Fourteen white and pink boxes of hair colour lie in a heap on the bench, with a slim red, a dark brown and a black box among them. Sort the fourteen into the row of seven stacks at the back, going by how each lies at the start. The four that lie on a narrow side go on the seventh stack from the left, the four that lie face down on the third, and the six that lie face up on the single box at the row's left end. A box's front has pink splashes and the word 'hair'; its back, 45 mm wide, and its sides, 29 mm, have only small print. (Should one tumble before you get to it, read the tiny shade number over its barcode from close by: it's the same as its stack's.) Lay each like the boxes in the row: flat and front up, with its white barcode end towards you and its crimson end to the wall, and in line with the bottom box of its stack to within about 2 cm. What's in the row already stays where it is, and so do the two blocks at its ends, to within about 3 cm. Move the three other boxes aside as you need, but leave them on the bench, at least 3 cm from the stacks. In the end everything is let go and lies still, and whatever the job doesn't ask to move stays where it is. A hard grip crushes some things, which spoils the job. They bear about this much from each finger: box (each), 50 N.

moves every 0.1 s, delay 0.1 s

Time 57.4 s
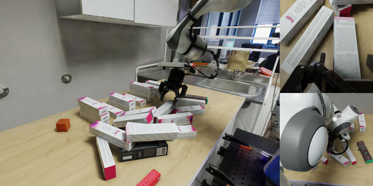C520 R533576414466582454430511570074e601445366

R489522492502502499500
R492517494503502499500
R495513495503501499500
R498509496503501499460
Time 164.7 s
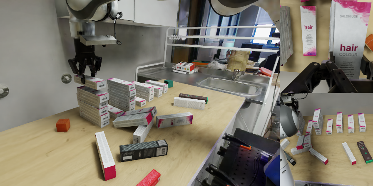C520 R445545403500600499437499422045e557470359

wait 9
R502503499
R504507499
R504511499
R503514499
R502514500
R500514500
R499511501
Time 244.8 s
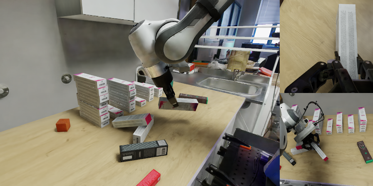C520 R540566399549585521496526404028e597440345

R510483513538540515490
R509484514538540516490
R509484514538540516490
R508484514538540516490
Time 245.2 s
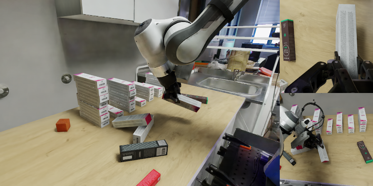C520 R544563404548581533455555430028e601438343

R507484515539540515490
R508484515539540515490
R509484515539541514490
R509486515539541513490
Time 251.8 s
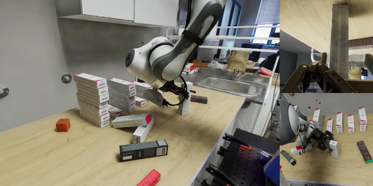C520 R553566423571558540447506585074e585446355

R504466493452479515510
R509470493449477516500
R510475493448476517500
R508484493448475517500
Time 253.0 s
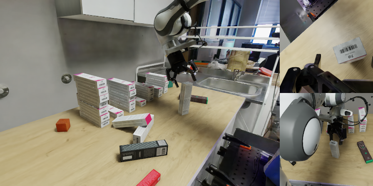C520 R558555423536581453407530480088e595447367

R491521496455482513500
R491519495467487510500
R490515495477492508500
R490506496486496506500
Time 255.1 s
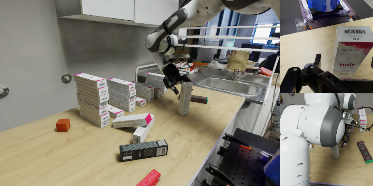C520 R557564421539556427412499453088e586466387

R503499493
R504500494500498499460
R505500495500498499460
R505500495500498499460
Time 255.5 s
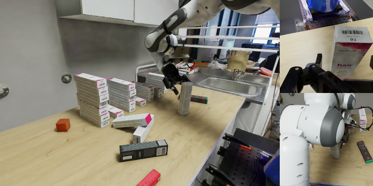C520 R556564420539556427412499452080e585466387

R505500495501498499460
R505500496501498499460
R504500496501498499460
R504499497501498499460
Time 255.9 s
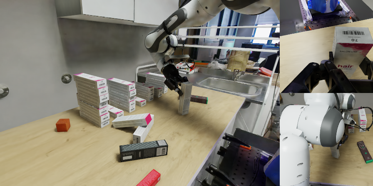C520 R556564420539555427412499452046e585465387

R504500498501499499460
R504500499501499500460
R503500501501499500460
R502500502
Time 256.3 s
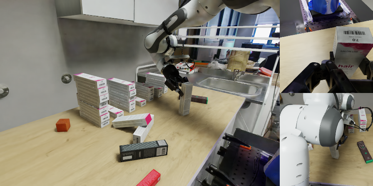C520 R557564419541555427413499451045e585465387

R501500503
R500500502
hold
R499494501
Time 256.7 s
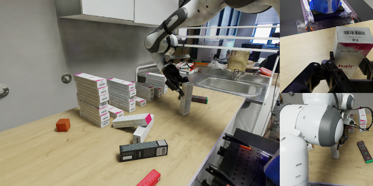C520 R557564419541555427413500451045e585464386

R499488500
R498473506502500501490
R497459511503500502490
R493448531511497509490
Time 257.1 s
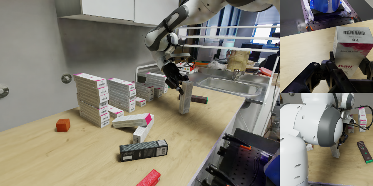C520 R557561420540557429413500451045e586463385

R488443549518495516490
R482449569527493524490
R478457582533492530490
R478469589537491533490
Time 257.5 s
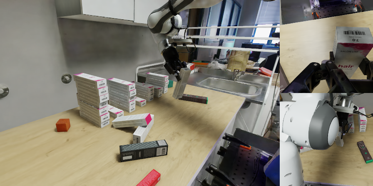C520 R553547434533577445416496445045e591455379

R480478591537491533490
R482489589537491533490
R482495586536491532490
R480501582535491533490
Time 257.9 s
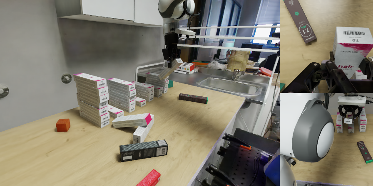C520 R545538464505599485425494434045e599448371

R479504579533492533490
R480512573530493531490
R482518570528493528490
R484529558521495521490
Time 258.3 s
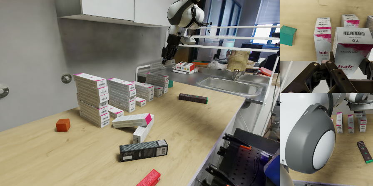C520 R539538489473594520435497424045e603446370

R485539550515497516490
R488539535507499510490
R489534525503500507490
R491521517500500506490
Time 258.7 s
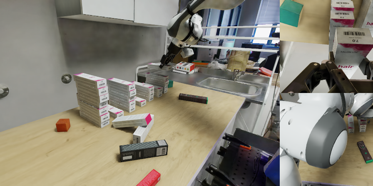C520 R537547501460585534438502421045e602450377

R490509514499501506490
R491501513499501506490
R492499512499501505490
R493501512499501505490
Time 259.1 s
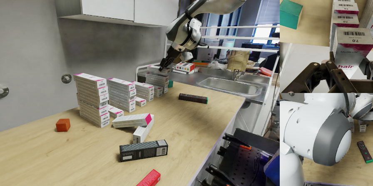C520 R537551502459584534439502421045e602452380

R493502511498501505490
R495503510498501504490
R496504508
R497503504
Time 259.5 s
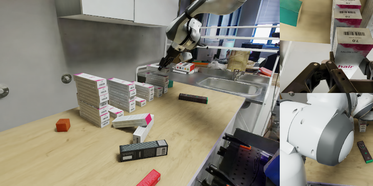C520 R536550504456583535438500422045e602453381

R497502500
R498500498
R499498497
R501498497
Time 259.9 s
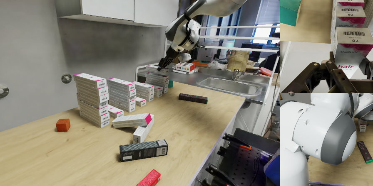C520 R535552505455583534438499422045e602454383

R501499497
R502499497
R502499497
R502499497
R502499497
R502499497
R502499497
R502499497
R502500497
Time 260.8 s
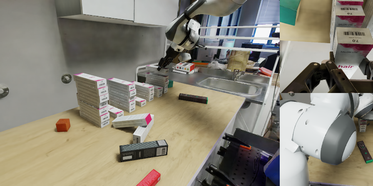C520 R534551505455583534438498421045e602454383

R502501497
R502501498
R502501499
hold
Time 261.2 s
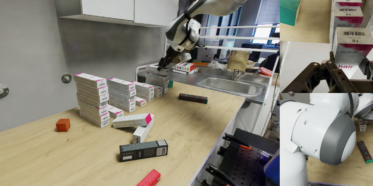C520 R535551505455583533438498421045e602454382

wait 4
R497504502
R496508504
R495512504
R495516505
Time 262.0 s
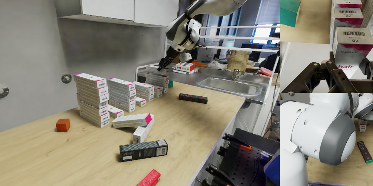C520 R535551504456583533438498421045e602454382

R495517506
R495518507
R494514507
R494511508
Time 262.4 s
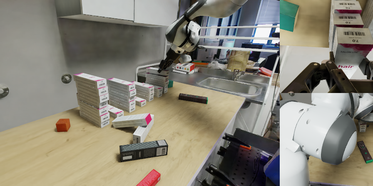C520 R535555504456584532438498421045e602455383

R494508508503500501490
R494505508503500501490
R493504508503500502520
R493504507502501502520
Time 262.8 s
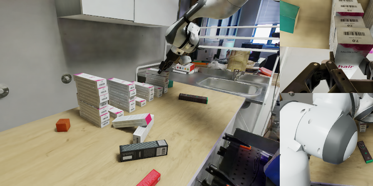C520 R535556504456584532439498421045e602455384

R494504507502501502520
R495505506501501501514
R497505505501500501505
R499503505
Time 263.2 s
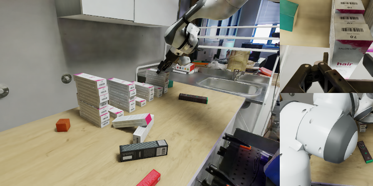C520 R534557505456583534438499421065e602456385

R499500504
R500498504
R500497503
R499498501
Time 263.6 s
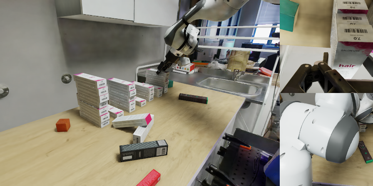C520 R534558506455583534438499421065e602457386

hold
R499501498
R502495496
R504488495
R507476489
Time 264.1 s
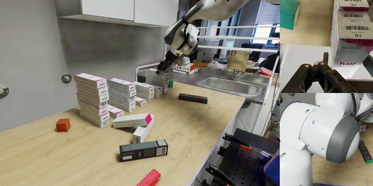C520 R534557506455582535438499421065e602457386

R510465483
R502467458498499498500
R494474435497499497500
R485488410496498494500
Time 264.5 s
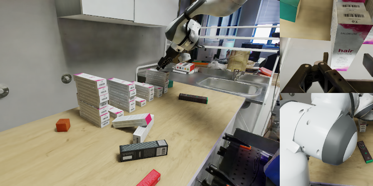C520 R533550504454582535439500420065e602454382

R478498394495498492500
R477505388496497490506
R479507389497497488506
R481509391497497488506
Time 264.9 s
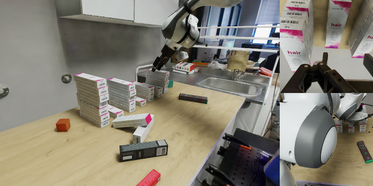C520 R522549479456586528444498417069e602446369

R483510395498497488500
R483510398498497489500
R482510400498497489500
R481511401498497489500
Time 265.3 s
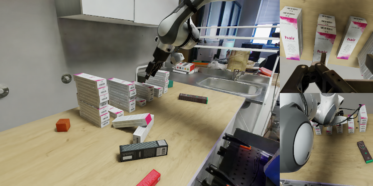C520 R511553449464591521450500413072e601441357

R481512402498497489500
R482513403498497489500
R482513405498497489500
R482515408498498489500
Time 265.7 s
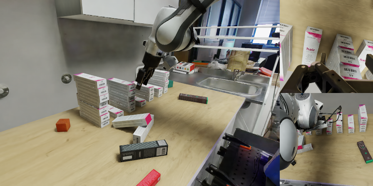C520 R500558420471594516456501410072e600440350

R481516411499498489500
R483518423500499492500
R484521434501500494500
R490522456501502496500
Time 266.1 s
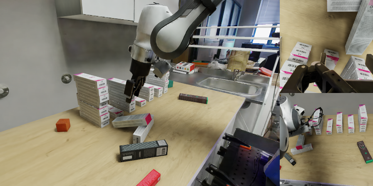C520 R491562393478597512461502408072e597440346

R496522474501502496500
R500516490501502497500
R502509499502502498500
R501503502502502499500
